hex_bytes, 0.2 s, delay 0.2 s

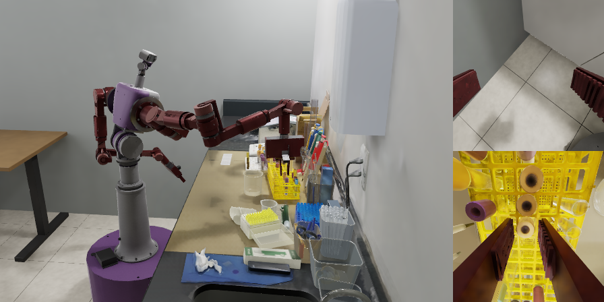R 252 680 1595, 5 100 -3, -100 5 -2, 23. L -331 1160 2617, 48 81 33, 54 2 -84, 92. Base. Head -42 33. Camera 762, 0 34 94, 100 0 0

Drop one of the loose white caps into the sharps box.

80880371C7FB80C804C2D800800800800800800000800800800800800
